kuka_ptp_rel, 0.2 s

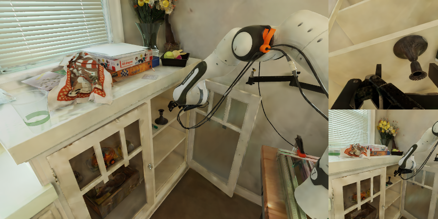R joints -40 62 5 -87 11 181 -16, 634 -478 131, 44 -26 -86, 55 84 3, 72. Camera 305 474 720, 34 -79 -51, -92 -39 0

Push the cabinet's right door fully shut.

PTP_REL {A1 4.81, A2 -4.48, A3 -8.81, A4 1.46, A5 0.95, A6 -16.01, A7 9.94}
GRIP(72.4)
